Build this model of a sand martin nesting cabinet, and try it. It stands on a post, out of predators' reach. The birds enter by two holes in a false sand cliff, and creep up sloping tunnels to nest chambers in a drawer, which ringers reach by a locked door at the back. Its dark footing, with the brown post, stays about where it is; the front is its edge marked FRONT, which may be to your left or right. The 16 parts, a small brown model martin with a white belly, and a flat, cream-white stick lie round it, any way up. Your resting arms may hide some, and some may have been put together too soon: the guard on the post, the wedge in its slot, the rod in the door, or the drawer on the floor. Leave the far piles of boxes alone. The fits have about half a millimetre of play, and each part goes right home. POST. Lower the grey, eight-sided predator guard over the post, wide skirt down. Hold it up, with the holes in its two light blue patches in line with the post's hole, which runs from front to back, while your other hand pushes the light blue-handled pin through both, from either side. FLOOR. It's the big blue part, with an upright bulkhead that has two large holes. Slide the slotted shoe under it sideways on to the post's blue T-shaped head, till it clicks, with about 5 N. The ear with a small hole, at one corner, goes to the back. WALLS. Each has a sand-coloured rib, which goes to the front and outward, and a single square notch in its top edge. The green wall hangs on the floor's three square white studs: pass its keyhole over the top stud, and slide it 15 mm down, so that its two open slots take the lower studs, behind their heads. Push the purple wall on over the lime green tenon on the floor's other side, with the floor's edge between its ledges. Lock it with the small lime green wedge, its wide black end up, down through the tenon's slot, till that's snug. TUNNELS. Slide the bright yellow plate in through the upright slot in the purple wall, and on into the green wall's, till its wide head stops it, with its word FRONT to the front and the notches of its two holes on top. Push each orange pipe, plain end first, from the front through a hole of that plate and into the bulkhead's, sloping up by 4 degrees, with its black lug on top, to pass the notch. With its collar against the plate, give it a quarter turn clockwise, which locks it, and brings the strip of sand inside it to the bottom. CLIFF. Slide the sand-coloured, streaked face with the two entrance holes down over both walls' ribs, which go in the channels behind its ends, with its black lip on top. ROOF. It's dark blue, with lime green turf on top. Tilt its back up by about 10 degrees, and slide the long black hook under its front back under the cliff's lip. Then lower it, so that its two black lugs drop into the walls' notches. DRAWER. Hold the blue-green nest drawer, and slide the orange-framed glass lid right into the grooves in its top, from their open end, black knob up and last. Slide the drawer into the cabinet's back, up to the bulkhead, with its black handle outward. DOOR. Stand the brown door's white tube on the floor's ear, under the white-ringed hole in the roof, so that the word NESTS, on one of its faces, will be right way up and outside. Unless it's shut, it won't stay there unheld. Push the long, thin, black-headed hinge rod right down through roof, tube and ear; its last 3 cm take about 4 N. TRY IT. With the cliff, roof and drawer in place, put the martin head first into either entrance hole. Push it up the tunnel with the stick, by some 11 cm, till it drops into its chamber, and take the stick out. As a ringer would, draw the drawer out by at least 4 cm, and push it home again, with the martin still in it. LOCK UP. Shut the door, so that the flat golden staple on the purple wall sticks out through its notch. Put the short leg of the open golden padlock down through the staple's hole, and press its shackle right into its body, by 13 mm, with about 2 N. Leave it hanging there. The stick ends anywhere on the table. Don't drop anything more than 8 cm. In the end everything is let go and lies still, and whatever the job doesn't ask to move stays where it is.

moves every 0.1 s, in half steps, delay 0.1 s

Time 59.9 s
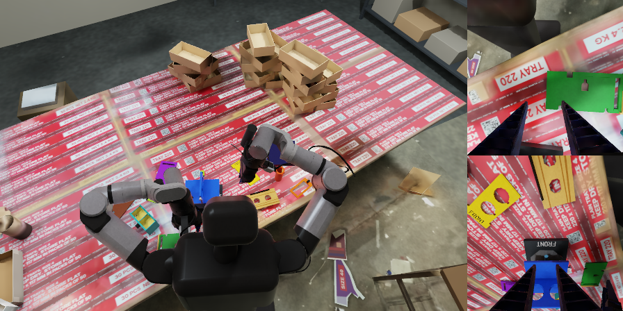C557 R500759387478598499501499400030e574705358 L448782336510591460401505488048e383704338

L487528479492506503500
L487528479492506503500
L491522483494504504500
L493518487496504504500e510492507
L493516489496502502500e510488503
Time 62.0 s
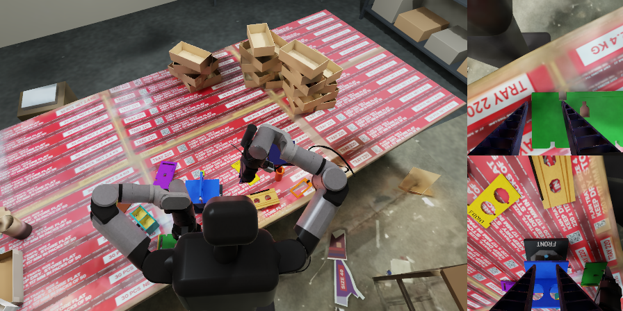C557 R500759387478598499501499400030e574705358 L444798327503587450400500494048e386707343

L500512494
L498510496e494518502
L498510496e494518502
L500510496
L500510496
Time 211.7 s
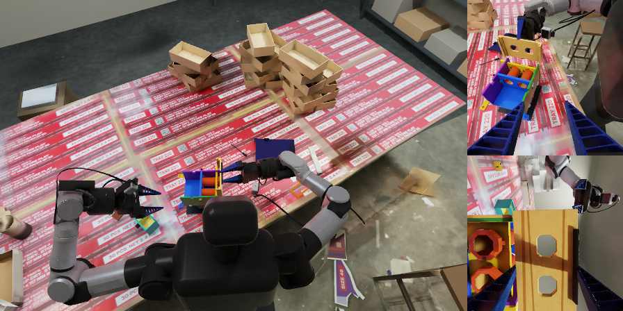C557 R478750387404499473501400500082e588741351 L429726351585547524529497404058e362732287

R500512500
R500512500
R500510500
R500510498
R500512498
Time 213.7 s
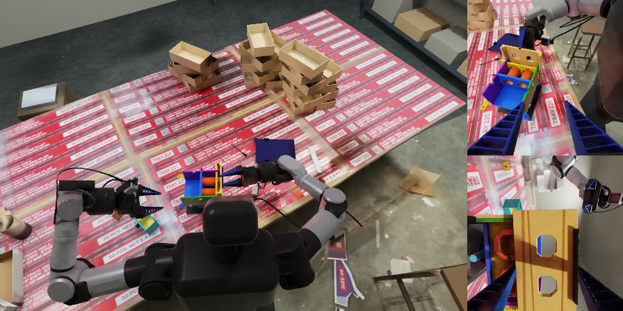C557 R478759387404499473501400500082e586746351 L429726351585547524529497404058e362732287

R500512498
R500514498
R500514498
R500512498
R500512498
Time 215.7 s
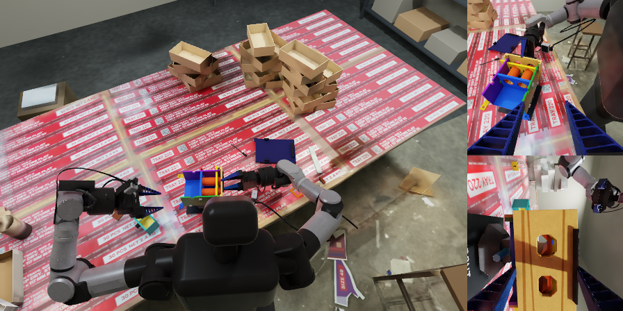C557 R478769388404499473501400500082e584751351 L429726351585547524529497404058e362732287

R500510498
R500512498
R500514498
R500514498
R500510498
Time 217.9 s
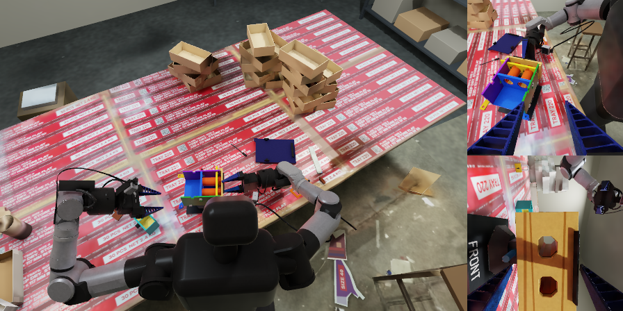C557 R481772388404499472502400500096e584752351 L429726351585547524529497404058e362732287

R564506531505508488460
R552504526505508490460
R548504529507510482467
R553510538512514473480
R538504529509510481493
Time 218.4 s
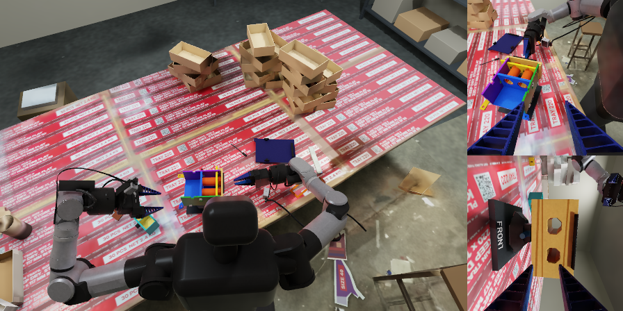C557 R496774396403515482486401494031e590745348 L429726351585547524529497404058e362732287

R536506525509508481500
R550512536512514473500
R538504531509512483500
R536506525509508483500
R550514536512512473500
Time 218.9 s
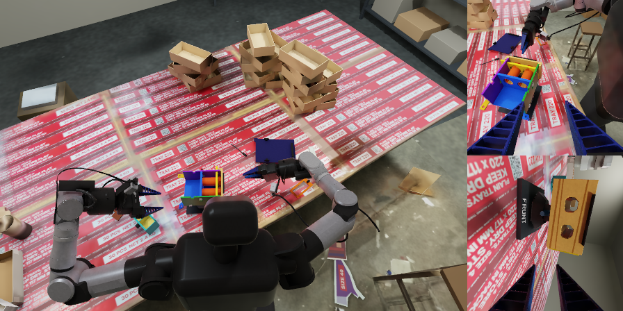C557 R504777402405531492470405488031e594737345 L429726351585547524529497404058e362732287

R540504531509512481500
R536504527509510481500
R550512536512514473500
R538502529511510483500
R536506525509510483500
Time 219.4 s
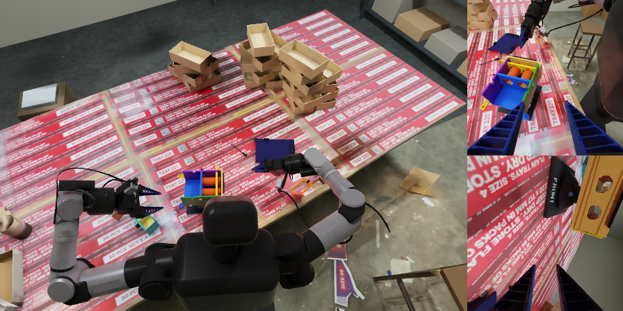C557 R516779411414550506450415484031e597728342 L429726351585547524529497404058e362732287

R552512536512514473500
R538502529509510481500
R534504526509510483500
R552512536512514475500
R538504527509510481500
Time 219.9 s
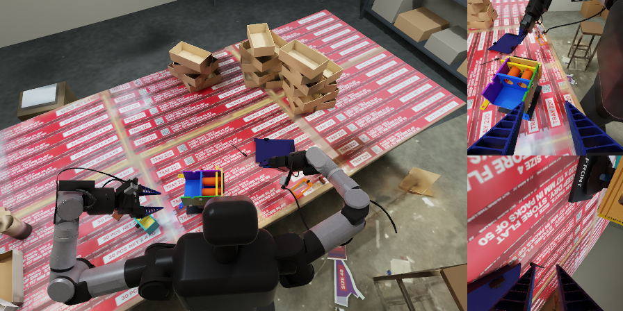C557 R527782419426565520433428483031e599723340 L429726351585547524529497404058e362732287

R536502527509510481500
R552508536512514475500
R538502527509510483500
R536504527509510483500
R551510538514514473500
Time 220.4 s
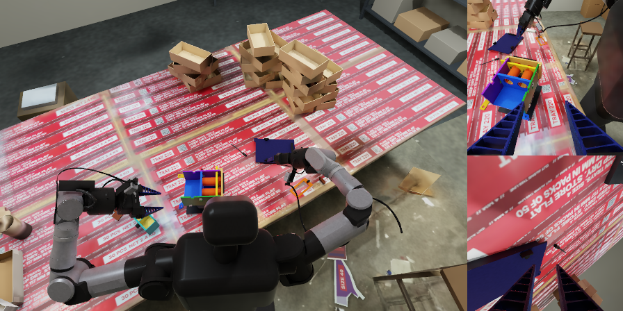C557 R538784427442575533419444484031e599718338 L429726351585547524529497404058e362732287

R536504527509510481500
R534502524509510483500
R554508536514514475500
R536504525509510483500e500502500
R534504524507510482500e498504504
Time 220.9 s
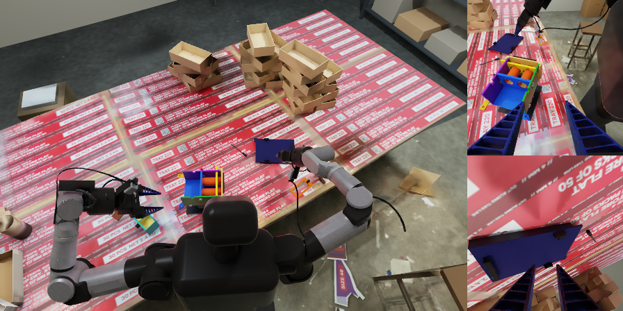C557 R550786435463580546408463489031e599716338 L429726351585547524529497404058e362732287

R550510536512514475500
R532506524509508483500
R527506522507506484500
R538506529510510479500
R534506526509510481500
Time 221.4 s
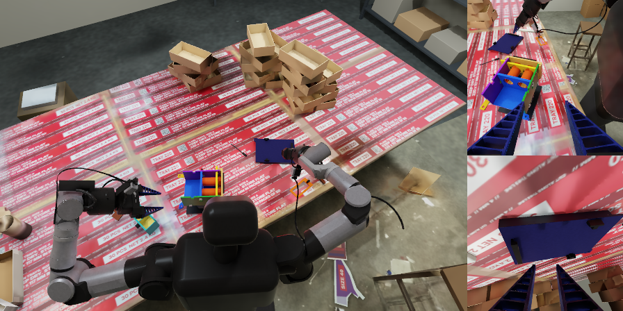C557 R560788443483581556402482496031e598716339 L429726351585547524529497404058e362732287

R517504513505506490500
R513504509503504492500
R519504513505506490500
R519504513505506490500
R515504509503504492500
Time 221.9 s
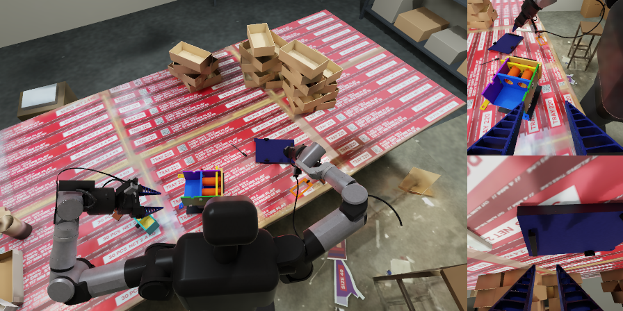C557 R566789447495579561400492501031e596717341 L429726351585547524529497404058e362732287

R511504509502504494500
R511502509502504494500
R510502507
R512502507502504496500
R512500507502504494500
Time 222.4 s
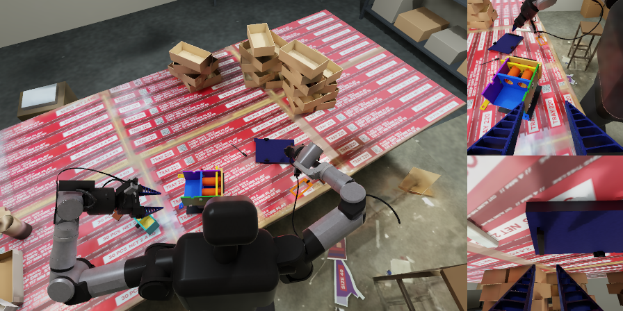C557 R569789449501577563400497504031e596717343 L429726351585547524529497404058e362732287

R508504503
R504502502
hold
hold
hold
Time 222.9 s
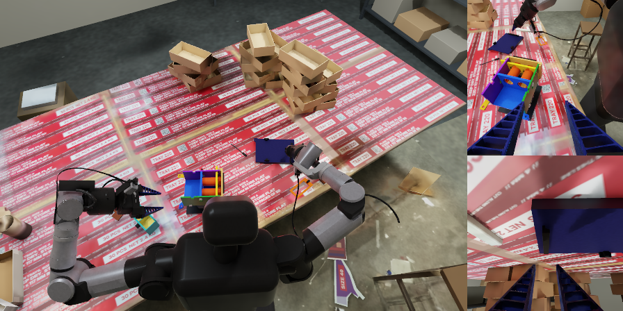C557 R571789450503577564400500505031e595718344 L429726351585547524529497404058e362732287

hold
R500516506
R501530512502502500500
R503528508
R504522506
R503518508
R504520506
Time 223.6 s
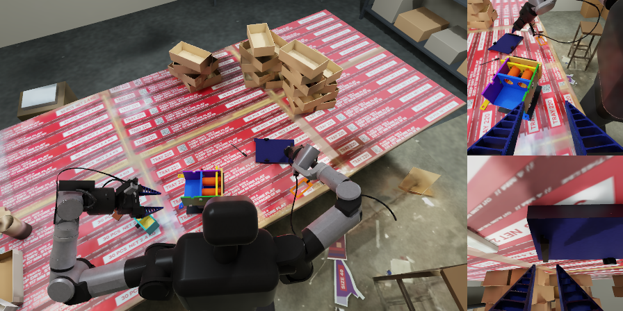C557 R570795452503576564400499506031e594721346 L429726351585547524529497404058e362732287

R504512504
R502510504
R502510504
R502512502
R502512502
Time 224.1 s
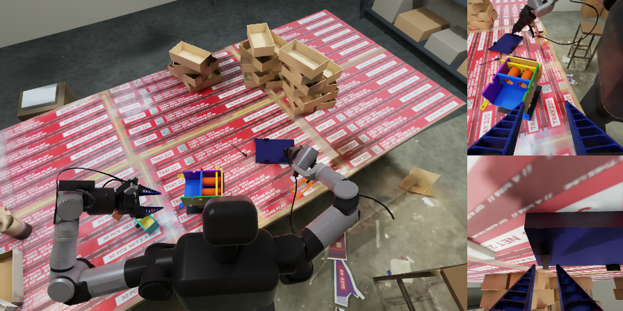C557 R571798454503577564400499506031e593722347 L429726351585547524529497404058e362732287

R502512504
R502512504
R504506502500500498469
R502502500500500498469
R502500500500500500484
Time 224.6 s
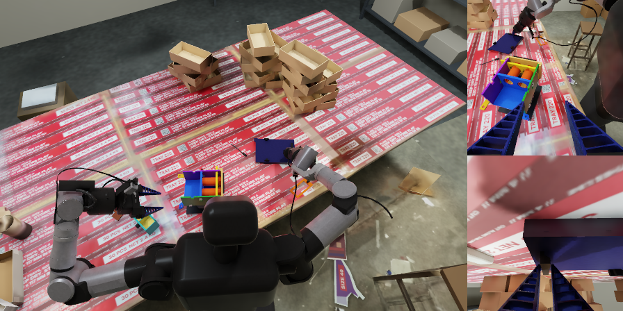C557 R571800454504576564400500506010e592723348 L429726351585547524529497404058e362732287

R502500500500500500491
R502500498500500500491
R500500498500500500491
hold
R502500500
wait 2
R500472498
R498442498
R465430491495504514491
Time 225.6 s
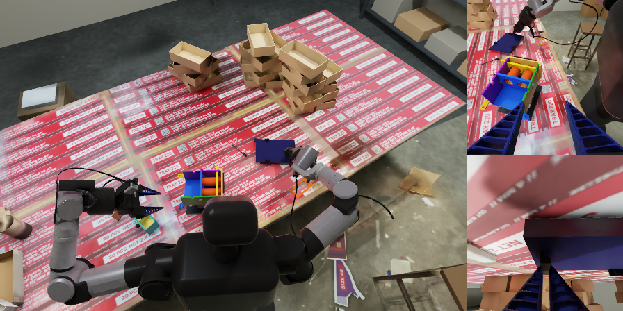C557 R571797453504577563400500506010e593722347 L429726351585547524529497404058e362732287

R435440479488508525491
R455464487493504516491
R486482501
hold
hold
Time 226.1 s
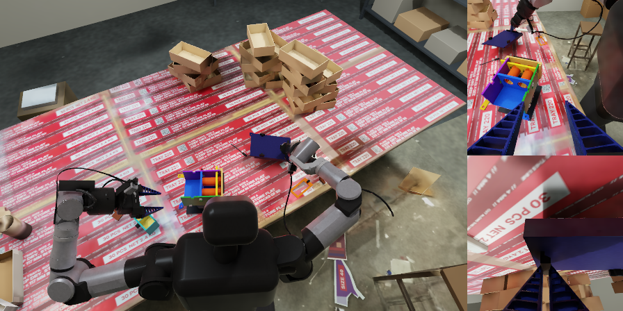C557 R563788451498581559401490510010e593717346 L429726351585547524529497404058e362732287

hold
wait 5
R473494484495504510491 L489498517508492497540
R448488470488508521491 L478494535515484493540
R444484472488506521491 L478494535515484493530
R450482472489506519491 L478496533513484493511
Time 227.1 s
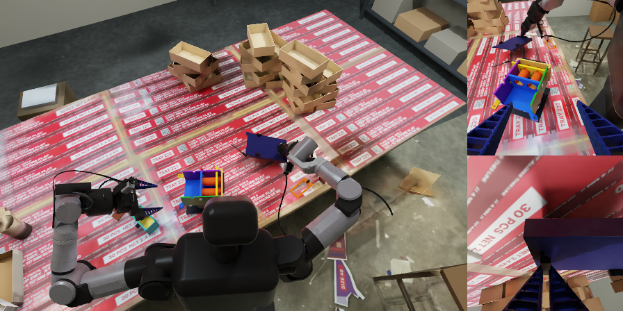C557 R557787447492583555403481514010e592716346 L426725356584543533535502407094e363735286

R444480466488506521491 L476496534515482493500
R444478468489506519491 L476494534514482495500
R446476468489506519491 L478494535514484495500
R442472466486506521491 L478496535515484493500
R442470466486506521491 L478498535515482493500
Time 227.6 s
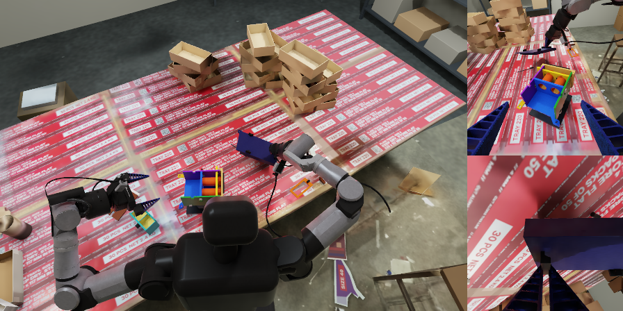C557 R542782438479586546409466523010e592714346 L419723365580533551550511414101e364741283

R446468466487506519491 L495502536510486495500
R446468464487506519491 L511506537506492496500
R446464466487506519491e498502502 L518510535504494498500
R467478480491502511491e500506504 L513506519e501512510
R467478480491502511491 L506502504e501512508
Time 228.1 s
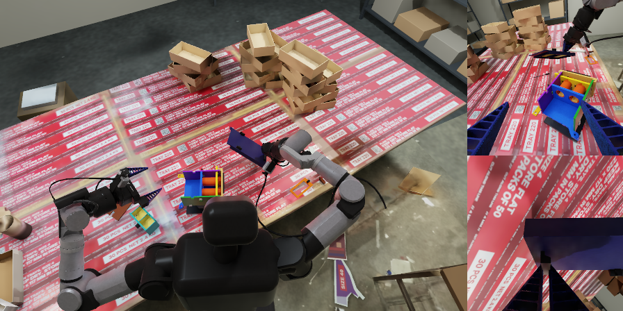C557 R529773430466587537418454533010e591712347 L419724374575525561559516421101e365745282

R460472469487506517491
R446458468486504521491
R467474480491502511491
R471472482491504511491
R460464473487504515491
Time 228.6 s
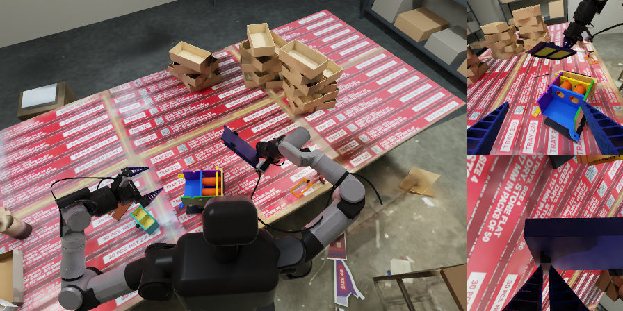C557 R520766423456585529425448541010e590711347 L420724375575525561559516421101e365746283

R450454470487504519491
R469470482491502511491
R473470482491502511491
R462460473485504517491
R454450471485502519491
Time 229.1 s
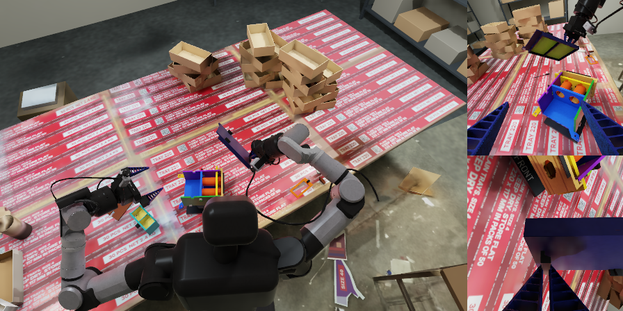C557 R510757416446581521434443550010e589710348 L420724375575525561559516421101e365746283

R471470484491502511491
R471470482491502511491
R460460471485502517491
R454450469483500519491
R473470484489500511491
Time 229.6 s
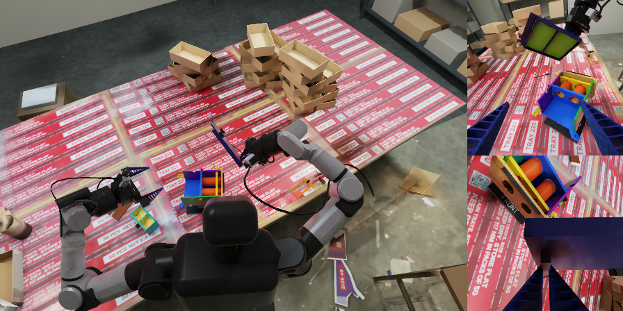C557 R499745408433574510444441559010e587709350 L420724375575525561559516421101e365746283

R473472482489500511491
R462462471483500515491
R454454469483498517491
R454456469483496519491
R452460465479496519491
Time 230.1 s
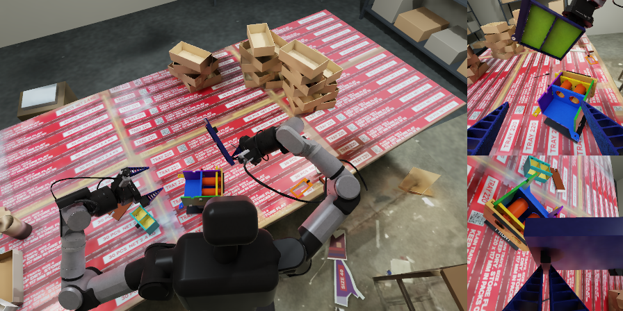C557 R490737402425566501450443565010e584708352 L420724375575525561559516421101e365746283

R458468469481496515491
R456472467479494515491
R451472460477494516491
R460480469481494513491
R458488467479492513491
